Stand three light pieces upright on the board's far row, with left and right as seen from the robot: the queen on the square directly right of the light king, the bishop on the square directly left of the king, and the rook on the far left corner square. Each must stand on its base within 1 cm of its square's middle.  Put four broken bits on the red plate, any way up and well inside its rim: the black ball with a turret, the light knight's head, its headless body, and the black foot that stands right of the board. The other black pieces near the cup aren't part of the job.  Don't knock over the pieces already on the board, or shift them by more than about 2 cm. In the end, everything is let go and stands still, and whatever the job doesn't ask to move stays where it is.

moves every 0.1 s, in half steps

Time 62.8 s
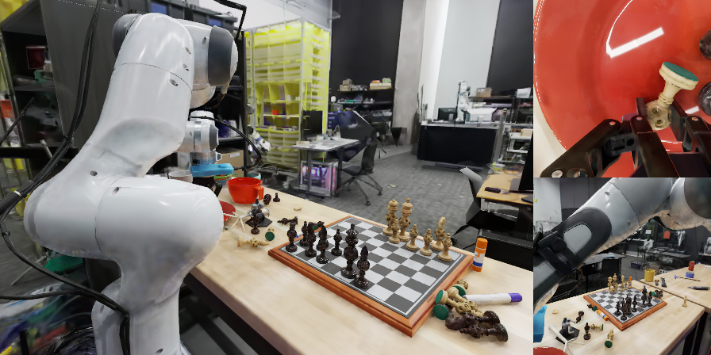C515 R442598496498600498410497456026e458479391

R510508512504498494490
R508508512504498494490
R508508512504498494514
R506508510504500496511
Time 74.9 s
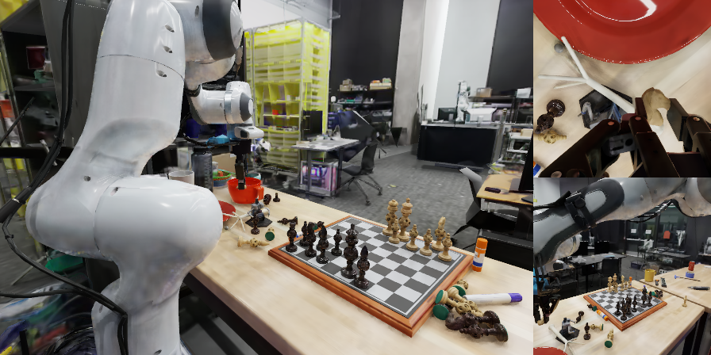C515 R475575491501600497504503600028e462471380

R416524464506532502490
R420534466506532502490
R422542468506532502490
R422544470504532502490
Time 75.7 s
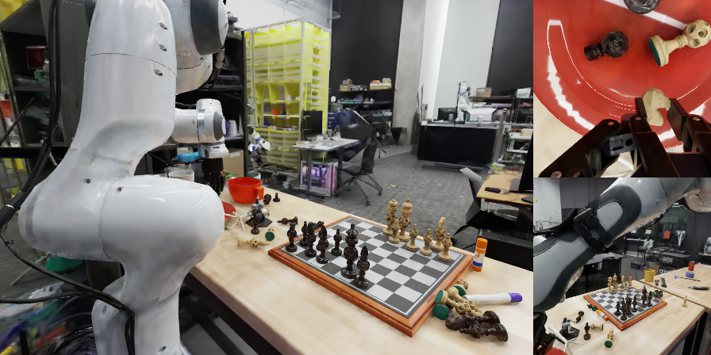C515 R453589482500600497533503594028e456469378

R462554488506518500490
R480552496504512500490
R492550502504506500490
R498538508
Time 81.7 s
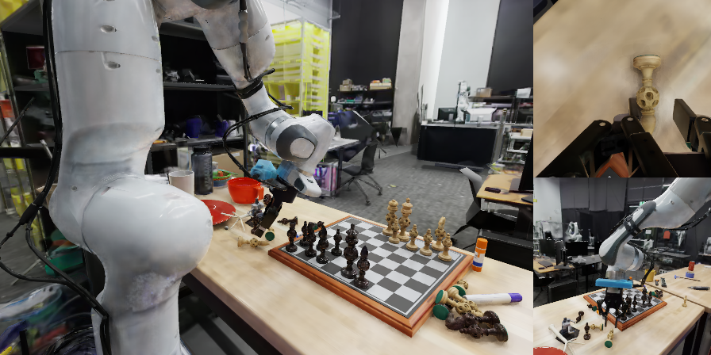C515 R493590434452588503511502599039e467461355

R494502494504500494500
R494500492
R496498494
R498498496
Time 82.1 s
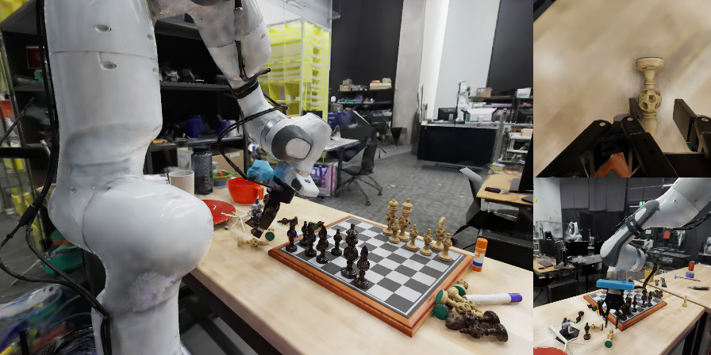C515 R492591434454589504510500599039e465460354

hold
hold
hold
hold
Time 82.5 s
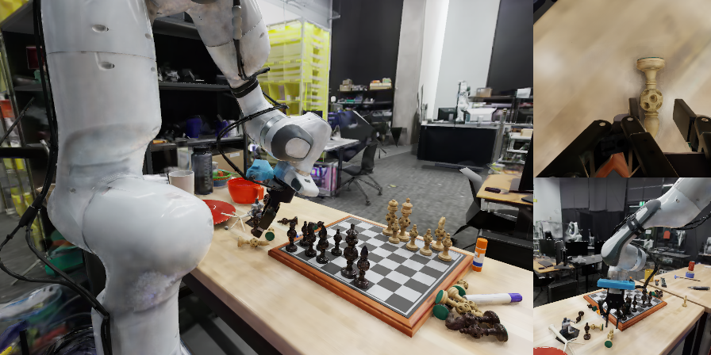C515 R492590433454589505511500599039e465460353

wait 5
R498510502
R496518504498498502500
R488534506
R482546506500496500500
R480550506
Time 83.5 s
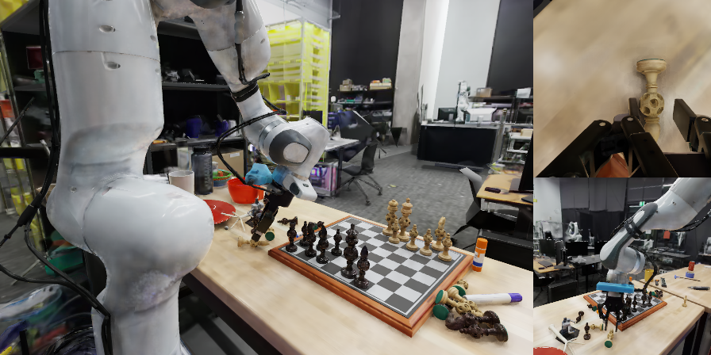C515 R490594434454588505510500600039e466461355

R478548504
R482536504
R486524502
R492514502
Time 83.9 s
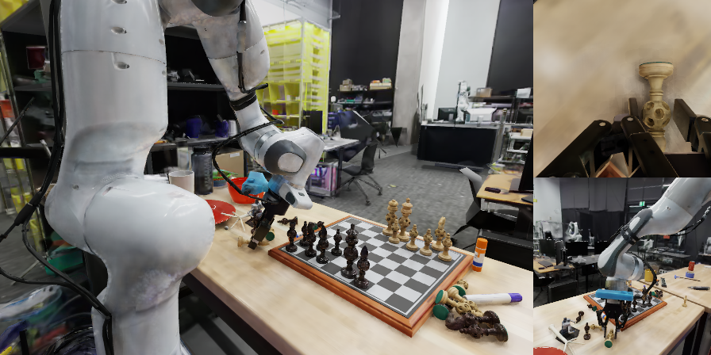C515 R488599434454588504509500600039e467462359

R494506502
R496502502
R496502502
R494502502500500500461
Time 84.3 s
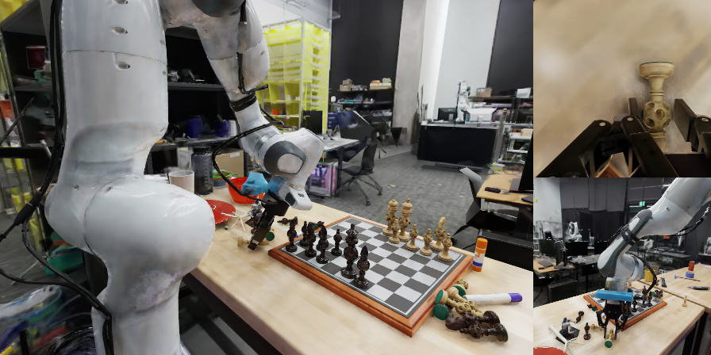C515 R488600434454588504509500600037e467462359

R494504502500500500461
R496504500500500500464
R498502500500500500473
R500496498500500500474
R500488498498500500474
R504458498498502498490
R510428500496502496490
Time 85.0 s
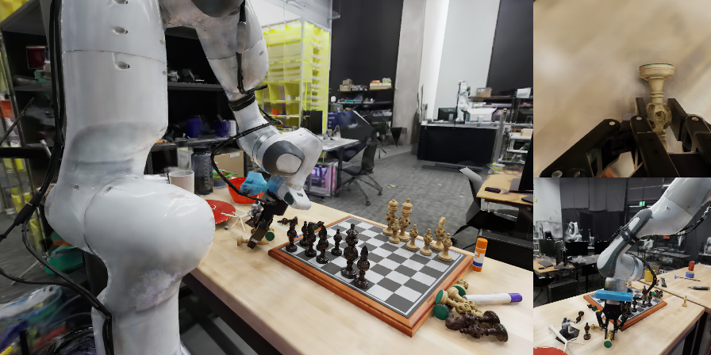C515 R488599435454589505509500600026e467461358

R526394502490506486490
R540370500484510480490
R540380498484510480490
R534400494486510482490
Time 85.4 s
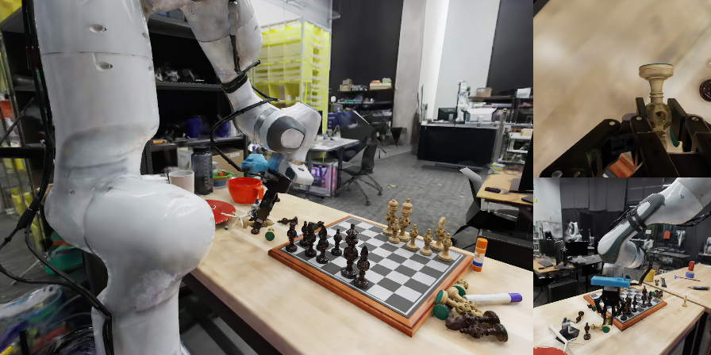C515 R492585437462592503512501599026e463459351

R522438488488508490490
R514466484488506494490
R510482484488504498490
R508488484490504498490
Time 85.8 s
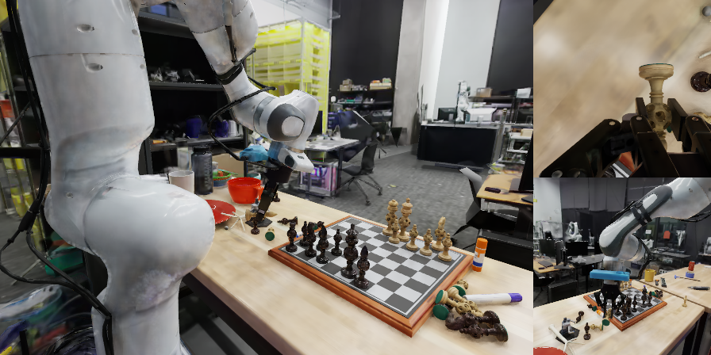C515 R494580437465594503514502599026e461458348

R508488486490502500490
R508488486490502500490
R506488490492502500490
R506490496
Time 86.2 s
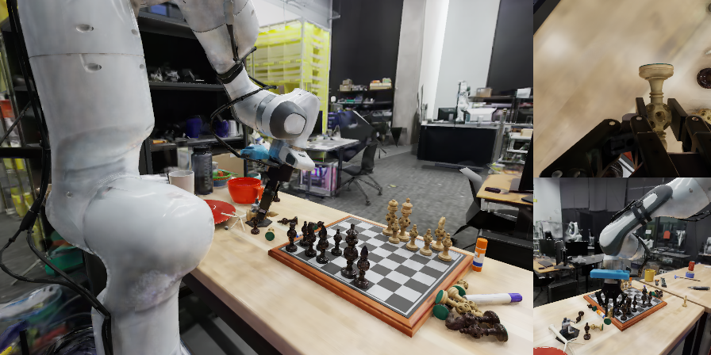C515 R495579436465594500515506599026e461458348

R502494500
hold
hold
hold
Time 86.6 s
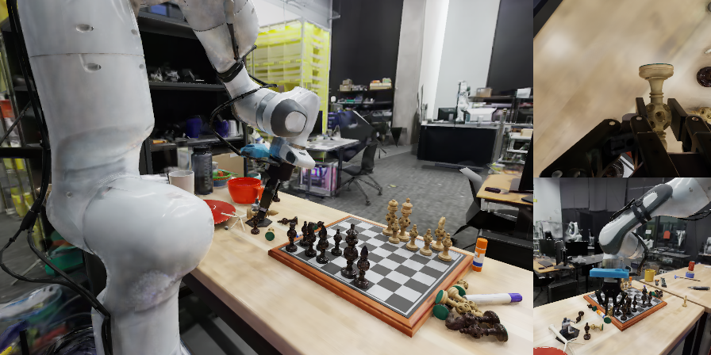C515 R495579436465594499515506599026e461458348

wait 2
R502502500e502500502
R512502504494500496490e508502514
R528504510488500494490e518506530
R546508518478500490490e530514552
R566512530470502484490e544522576
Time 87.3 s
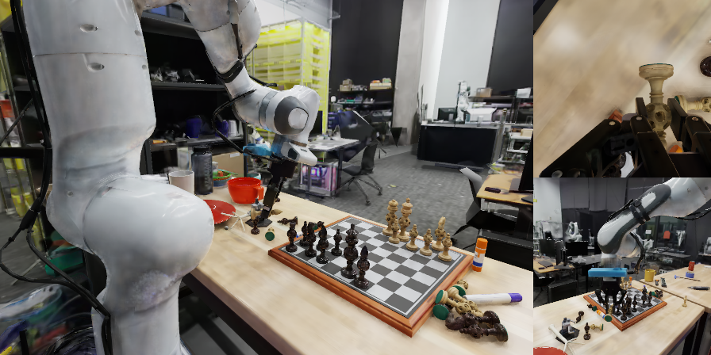C515 R499578435469595493516512598026e462459350

R588520538462504478490e556532600
R610526544456506472490e564544618
R630530548452508466490e572560632
R646532552448512458490e574574642
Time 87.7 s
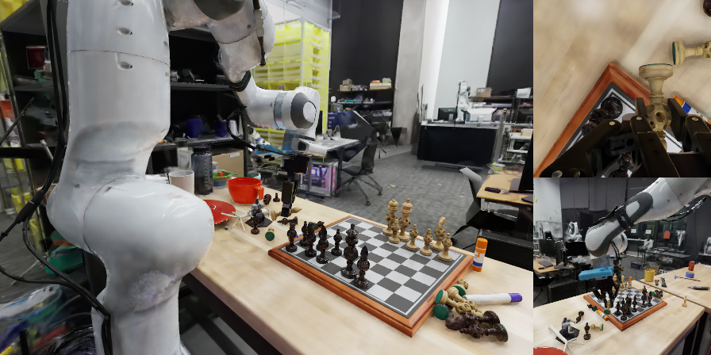C515 R515579438485595473522529593026e469464363

R662532556448516448490e574590646
R672528558448520440490e570604648
R678524560450522432490e566618646
R678518560454524424490e560630640
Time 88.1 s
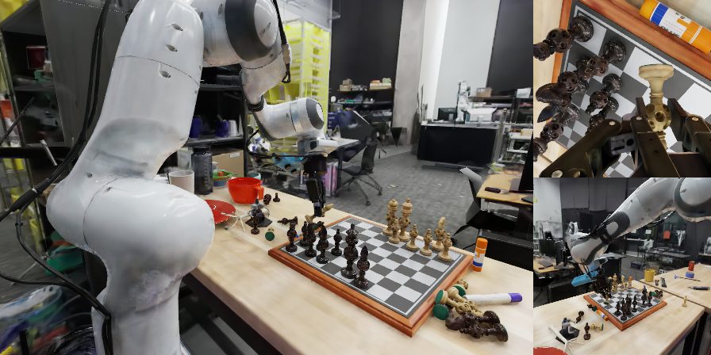C515 R540581442510586450543542580026e479475380

R674510560460524420490e552640632
R662502560466522416490e542646622
R646494560472522416490e534648608
R628488558478520418490e526646596
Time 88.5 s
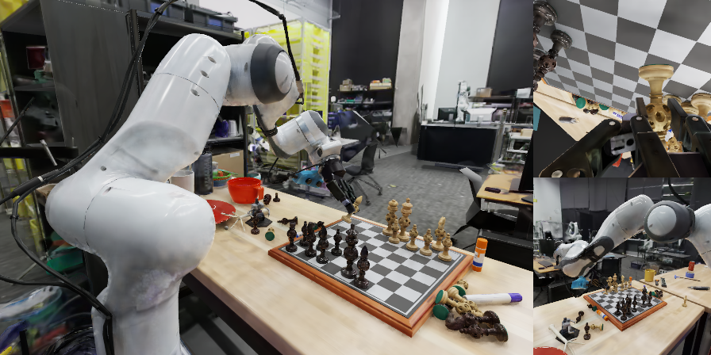C515 R565579446536565433568530566026e485491394

R606484556484518422490e518642582
R584484552488514430490e512632570
R564486546492510440490e506616556
R544490542494506454490e500596544
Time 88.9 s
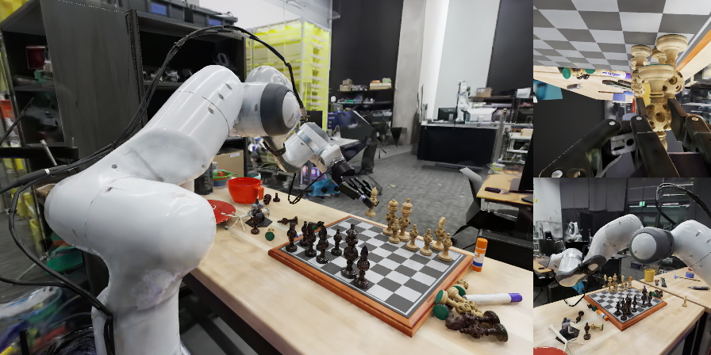C515 R579574449550544426581506559026e488506402

R524496536496502470490e496574534
R508502532498500484490e494552524
R498506528498498494490
R494508524
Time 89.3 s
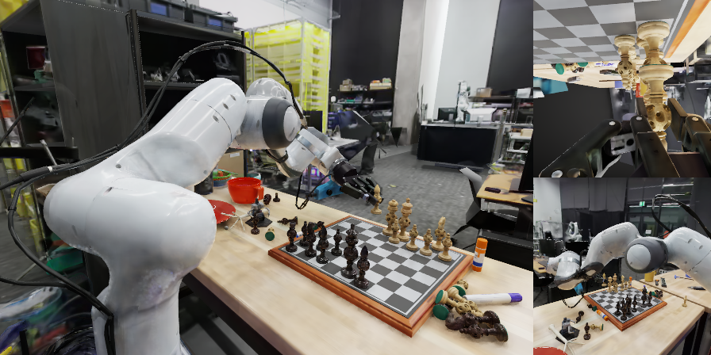C515 R582573451553539424583498556026e489512405

R494510522498494500490
R494512520498494502490
R494512518496494502490
R496510512498496502490
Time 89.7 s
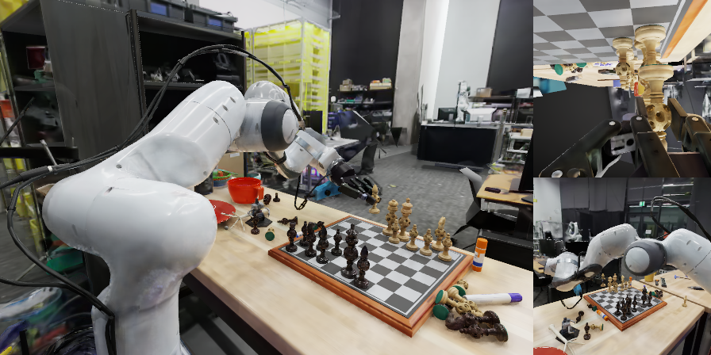C515 R581574453554538425582497557026e488514406

R500506506
R502502502
R504500498
hold
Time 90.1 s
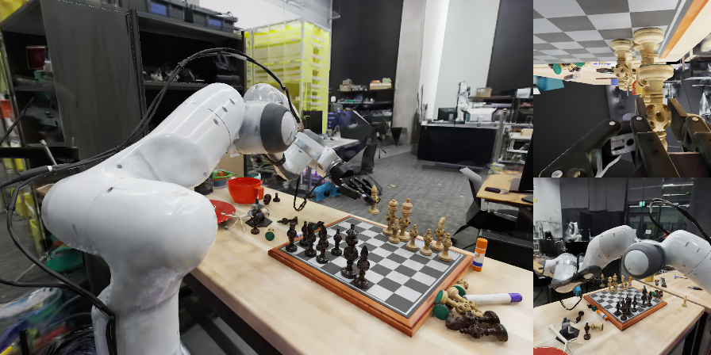C515 R581574454555537425581498558026e488515406

hold
hold
hold
hold
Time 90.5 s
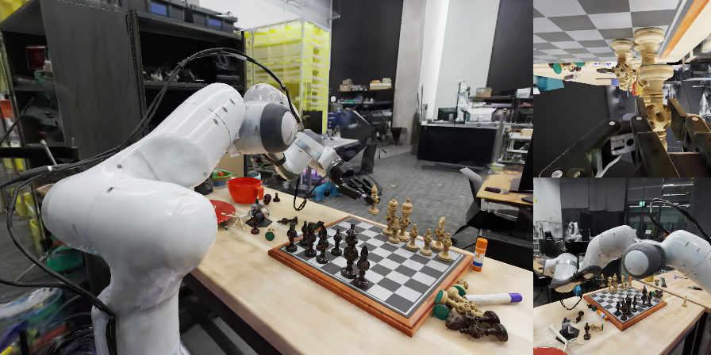C515 R581574454554537425581498558026e488515406

hold
hold
hold
hold
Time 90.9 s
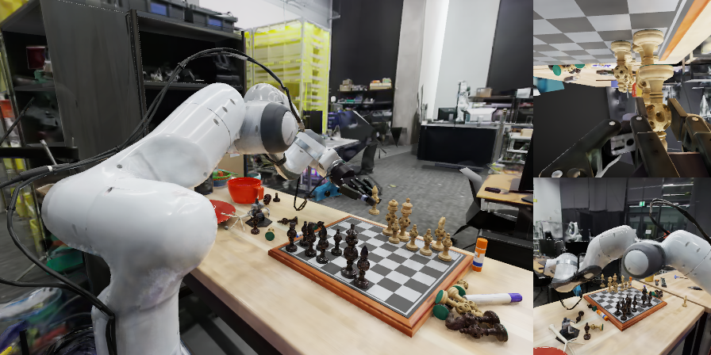C515 R582575454554538425581498558026e488515406

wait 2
R504522492e504496496
R512568478504500504490e514502494
R516592470e518504492
R514578472e516504494
R506550480
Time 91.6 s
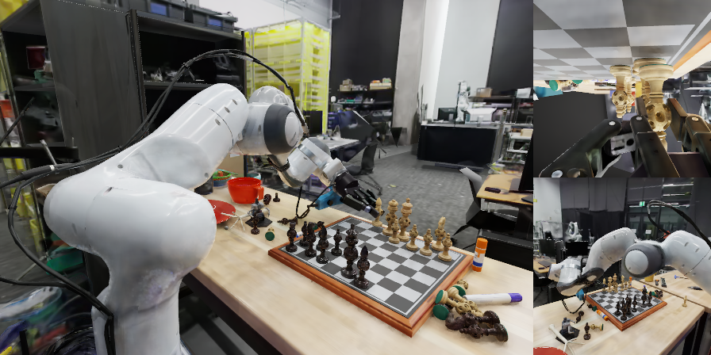C515 R584584450553541426581500558026e490516405

R498526492
R494512500
R494508502
R494506500
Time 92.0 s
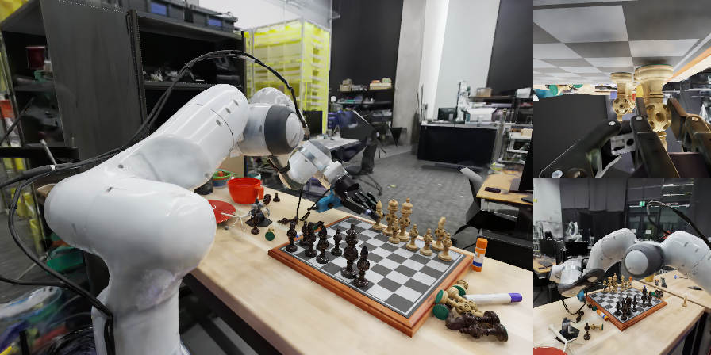C515 R584586450553541426581500558026e490516405

R496506498
R498504498
hold
hold
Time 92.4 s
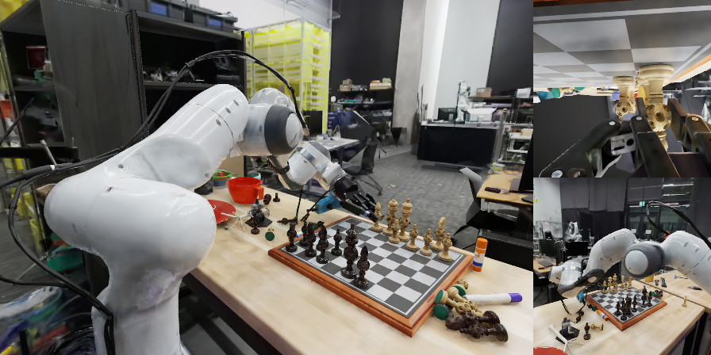C515 R584586450553541426582499558026e490516405

hold
hold
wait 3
R502498500500500500516
R502498500500500500516
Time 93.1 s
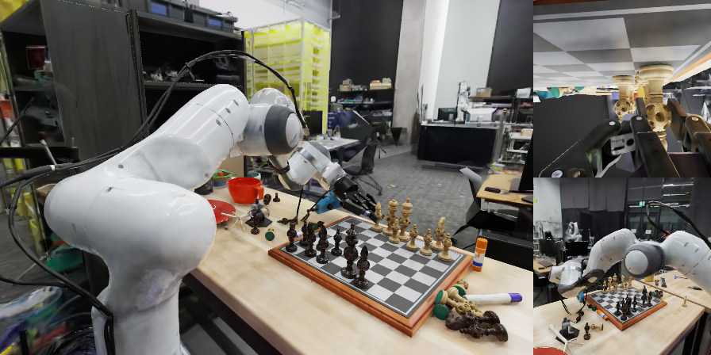C515 R584586450553541426582498558030e490516405

R500498500500500500516
R500498500500500500509
R496496504
R494494508
R482486520
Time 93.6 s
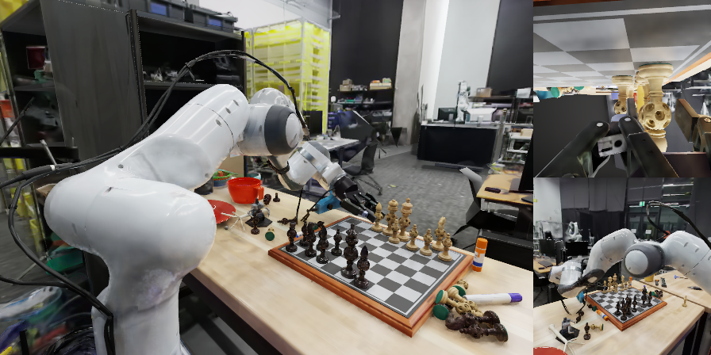C515 R584586450554541426581498558042e490516405

R472478530
R456468532506500506500
R440460530510502512500
R424456514516502522489
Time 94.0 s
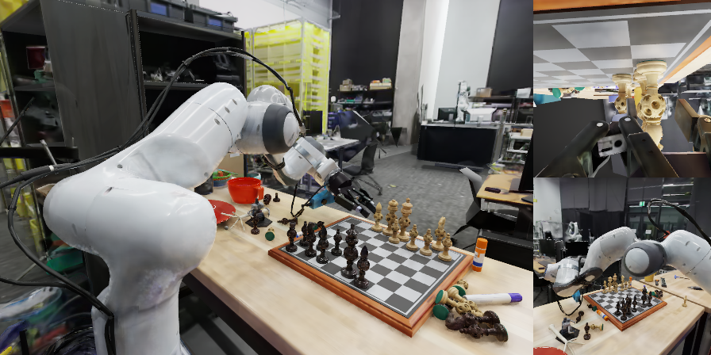C515 R579584456554544429580497559041e489513405

R412454496522504530489
R416456468526504536492
R426462450530502538500
R454476424532500540500
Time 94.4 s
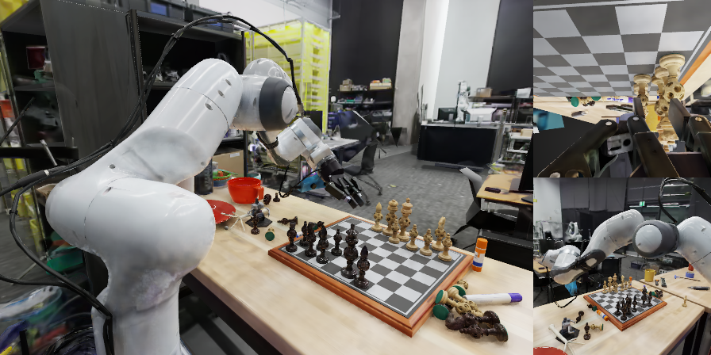C515 R569578455546560434581502558031e487500399

R472488404532500540500
R488498390532498540500
R494502382532498540500
R496504382532498540500
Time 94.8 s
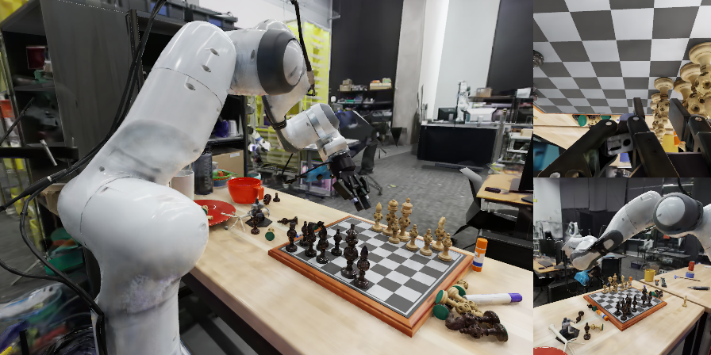C515 R570577443534576445581507558031e489483384

R494502384532498540500
R492500390534496540500
R494500394534496540500
R494498396534496538500
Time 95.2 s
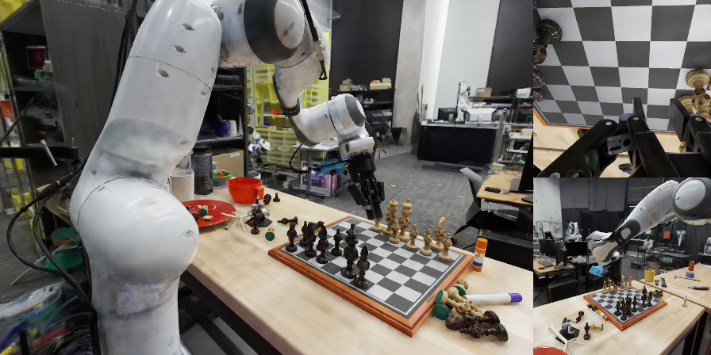C515 R572577427518589458579513560031e488473370

R498498400536498538500
R500498402536498538500
R502498404536498536500
R506498406536498536500
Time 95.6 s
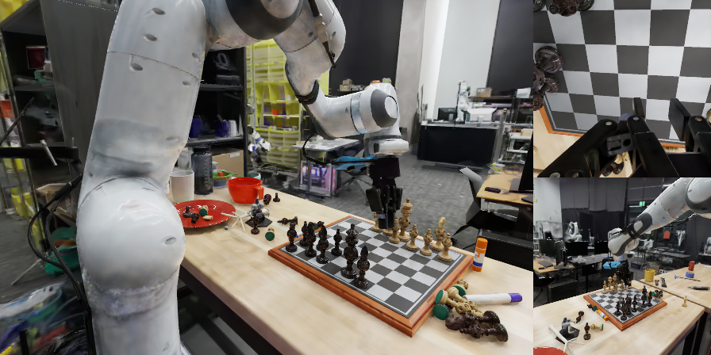C515 R573577414503595470577517562031e487469361

R508496408536498534500
R512496408538498534500
R514496410538498534500
R516498412538498534500
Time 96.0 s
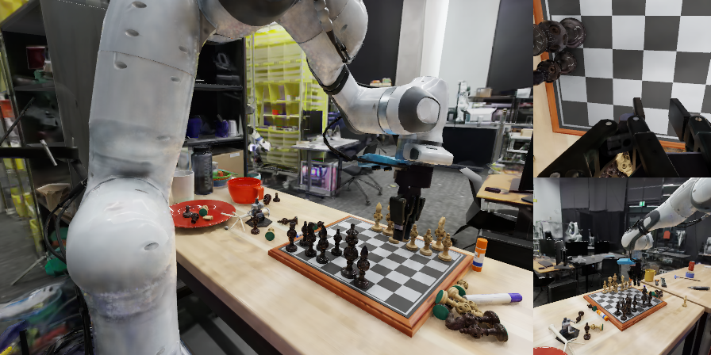C515 R576578398485598488573519566031e488467353

R516498414536498536500
R522502420536498536500
R534508428536498538500
R550518438536498538500
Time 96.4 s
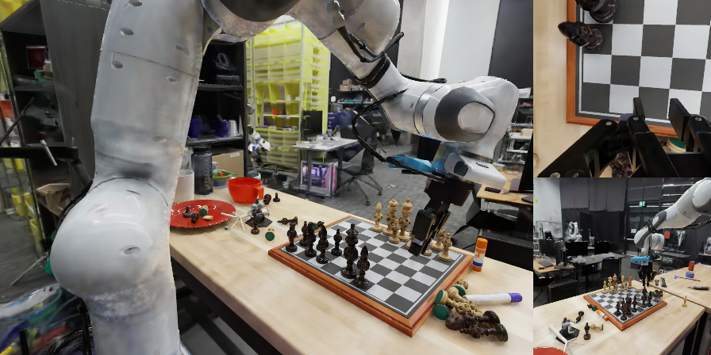C515 R577578384469595503569521569031e493469348

R564526444536498538500
R572532446536498538500
R578534448538498538500
R578532450536500536500
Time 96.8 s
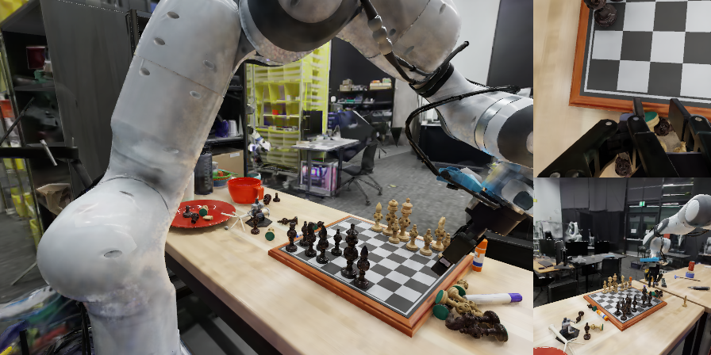C515 R583582375454588515566522572031e505476345

R574528456534500532500
R566522466530500528500
R552512482522498518500
R546508490518498514500
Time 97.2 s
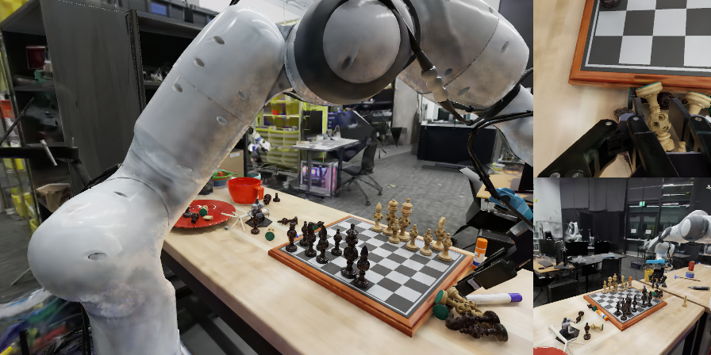C515 R590587367442577527563521574031e519490340

R540504494516498512500
R536500494516498512500
R534500490516498512500
R532502490514500510500
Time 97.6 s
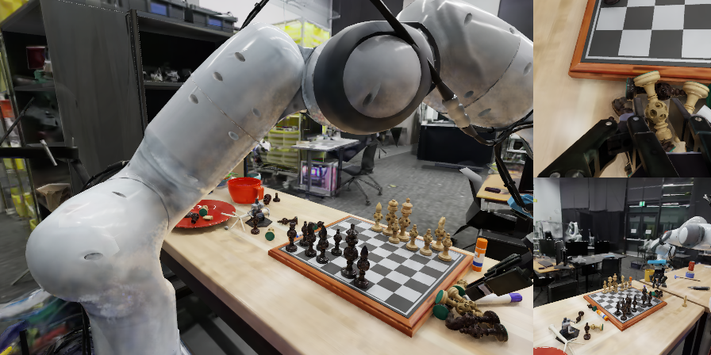C515 R593588365438573529562522576031e524497338

R530504492514500508500
R528504494514500508500
R526502496514500508500
R524500496512500508500
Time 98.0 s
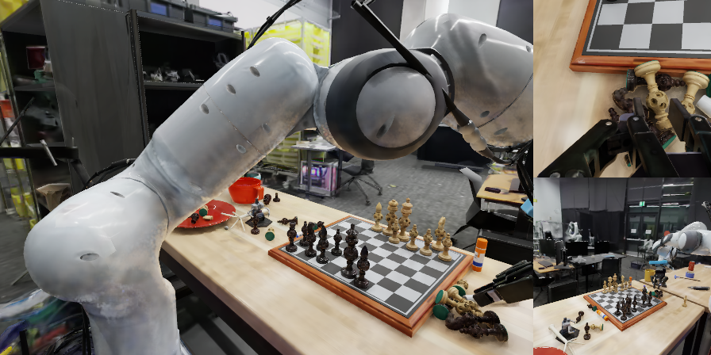C515 R595589363436570532561521576031e527503336

R520500500510500506500
R518498502510500504500
R514496506508500502500
R512494508508500502500
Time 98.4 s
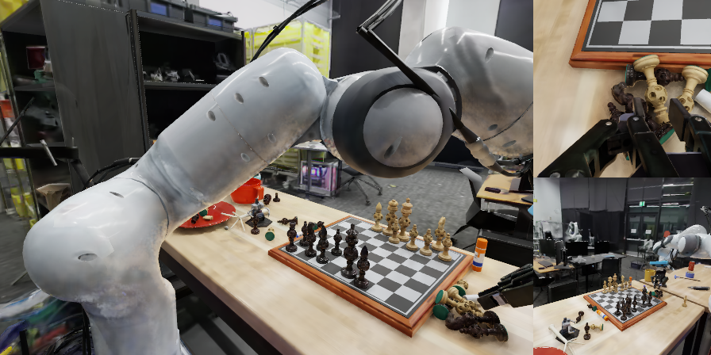C515 R596589362435569533561521577031e529507335

R510492508508500502500
R508494506506500502500
R508496504
R508498500
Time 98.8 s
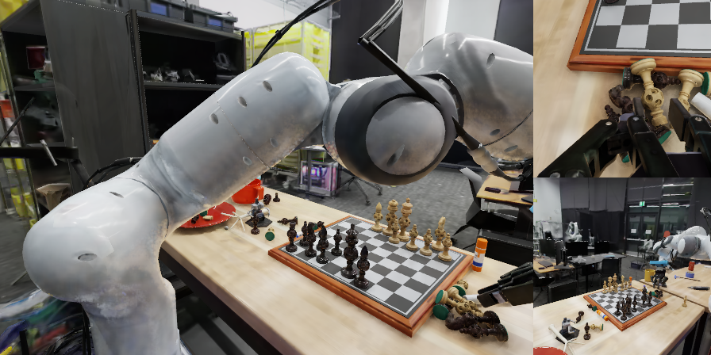C515 R597589363434567534561520577031e529509335

R506498500
R504498498
hold
hold
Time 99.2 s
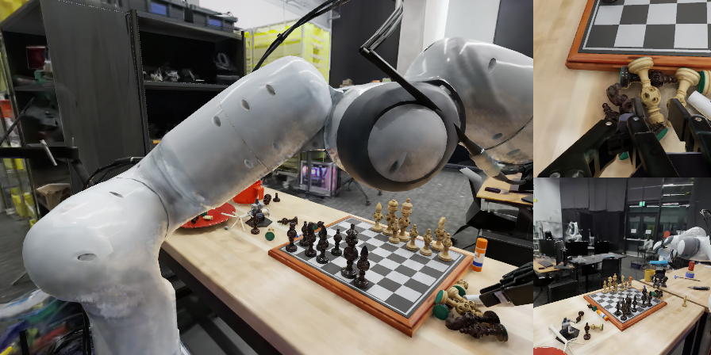C515 R598589363435567535561519577031e530510335

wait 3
R494502502
R488506506
R478510512500498500500
R468516518
R462520524
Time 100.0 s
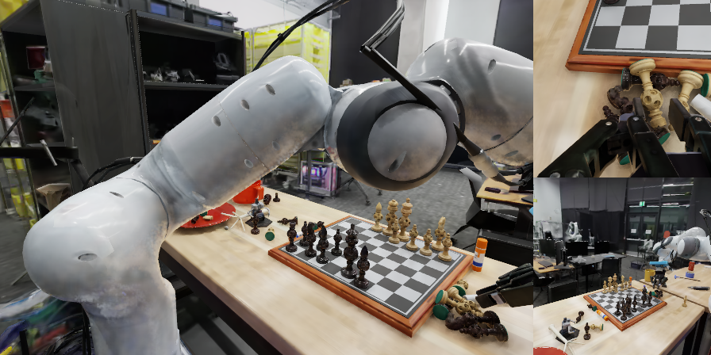C515 R596590364433566535560519578031e530509335

R462518526498498498500
R468512520
R470508516
R474510512
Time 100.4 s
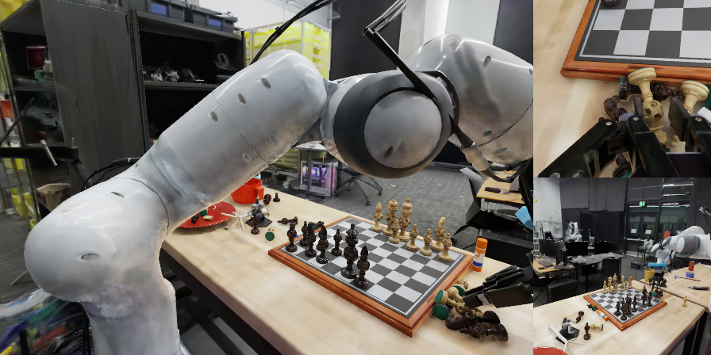C515 R593592366432565534558520579031e529507337

R478508508
R482510506
R486512506
R488514506
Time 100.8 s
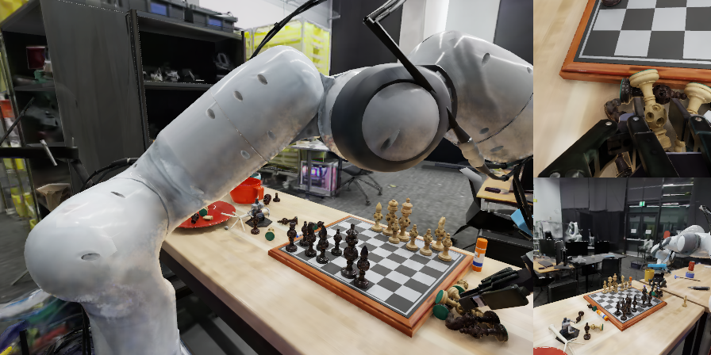C515 R591594367432565534559520579031e528506337

R490516506
R492514506
R492512506
R494510506498500494500
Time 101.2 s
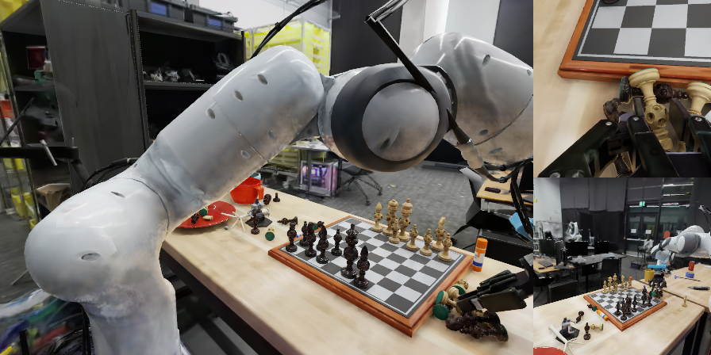C515 R591595367432565534559520579031e528506337

R494508504498500494500
R494508504
R494506504
R494506504
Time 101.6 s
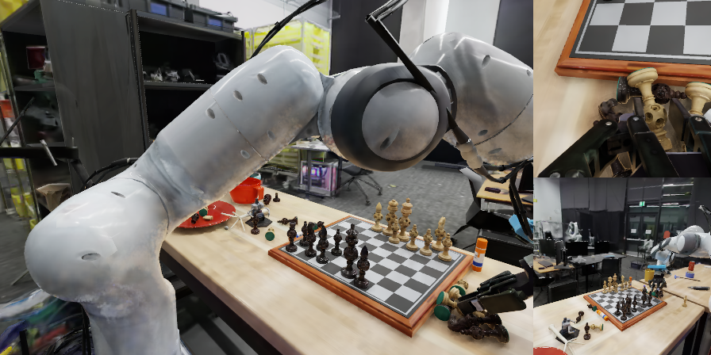C515 R591596367433566534559519579031e528505337

R492502504
R488502502
R488502500
R492502498
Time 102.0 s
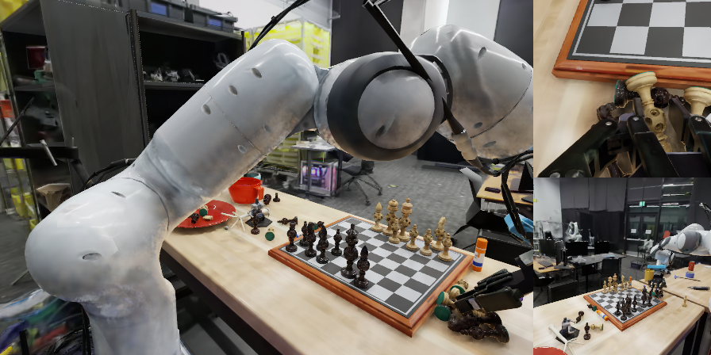C515 R591596368434567534559519578031e527503338

R496502496
R500502496
R502502496
R502502496
R502502496
R502502496
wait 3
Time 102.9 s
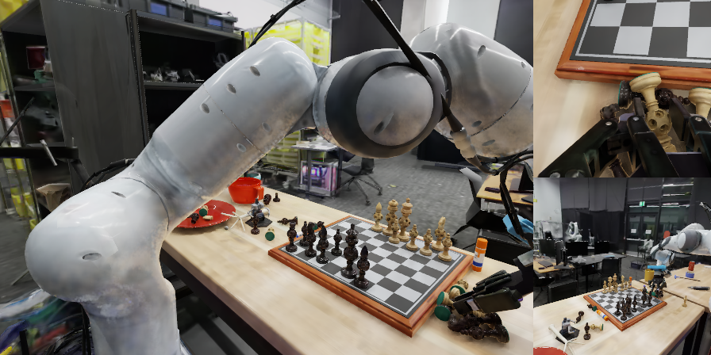C515 R590596367434567533559519578031e527502338

hold
R504502500
R504502500
R506504498
R506504498
R506504498
R506504500
R506504500
R506504500
R504504500500500500469
R502504500500500500469
R500502500500500500472
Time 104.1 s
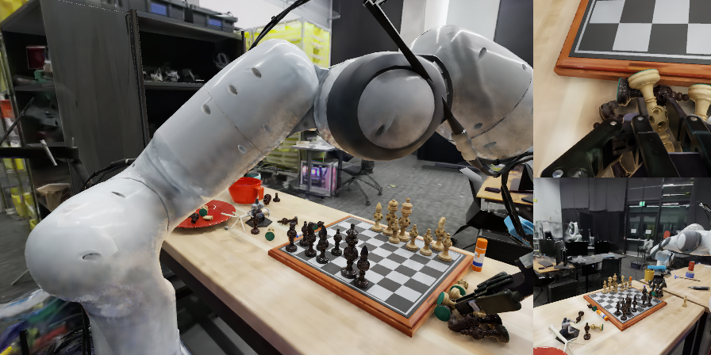C515 R590597367434568533559519578025e527503338

R500502500500500500476
R500502500500500502476
R500502500500500502476
R498494500
R498488500
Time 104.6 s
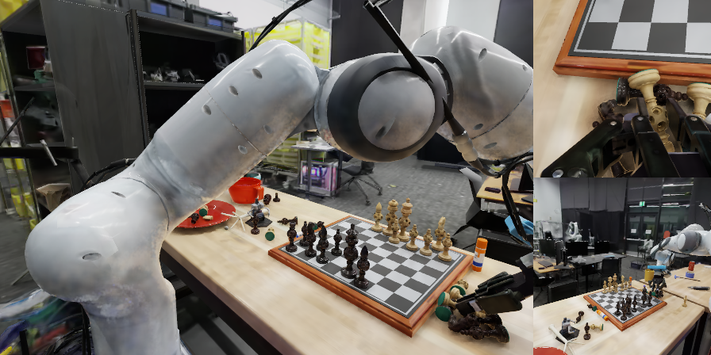C515 R591597367434568533559519578025e527503338

R498462502
R496434502500500500490
R492400514496500494490
R488372524492502490490
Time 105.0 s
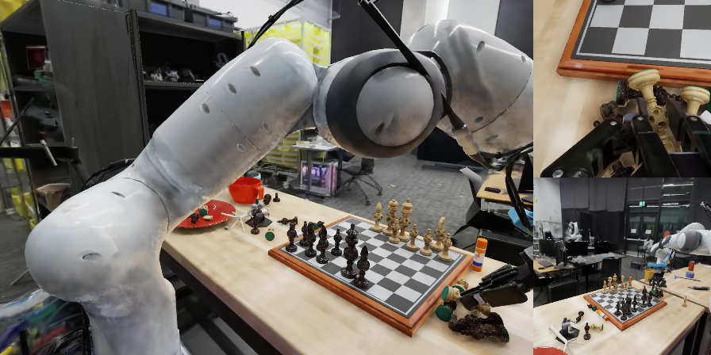C515 R593591367436569533559517579025e526501338

R478352542484504482490
R466346556478506476490
R456356562474506472490
R452372564474508468490
